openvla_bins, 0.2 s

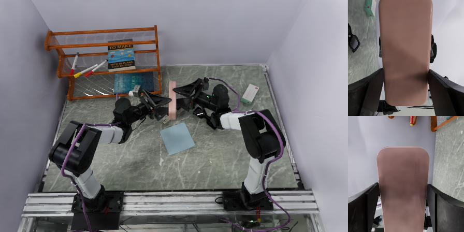R 11 -90 920, -87 -42 26, 0 53 85, 69. L -26 -48 894, 83 -48 29, 0 -52 -86, 69. Camera 952, 1 -50 -86

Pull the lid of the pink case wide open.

128 128 128 128 128 126 78 128 128 128 128 128 128 79
